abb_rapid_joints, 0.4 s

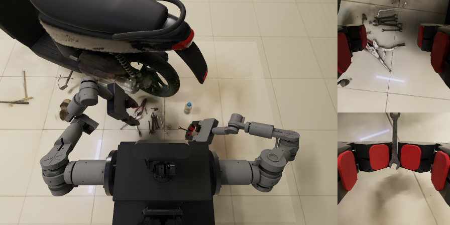R joints 145 -42 -11 102 -125 30 -1, 328 -181 64, 21 47 -86, 91 -41 0, 1. L joints -136 -84 132 -120 -58 123 4, 370 189 339, 2 -28 -96, -100 -8 0, 106. Camera -28 -15 1425, 36 -1 -93, 0 -100 1
T_ROB_R: MoveAbsJ [144.6,-42.5,-11.3,101.7,-124.8,29.6,-0.6], vmax, fine, tool0;
T_ROB_R: g_MoveTo 1.5;
T_ROB_L: MoveAbsJ [-135.8,-83.7,131.9,-119.8,-58.3,123.3,3.8], vmax, fine, tool0;
T_ROB_L: g_MoveTo 106.0;

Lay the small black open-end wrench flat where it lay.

T_ROB_R: g_MoveTo 0.0;
T_ROB_L: MoveAbsJ [-137.0,-82.3,131.7,-120.2,-60.2,123.4,2.6], vmax, fine, tool0;
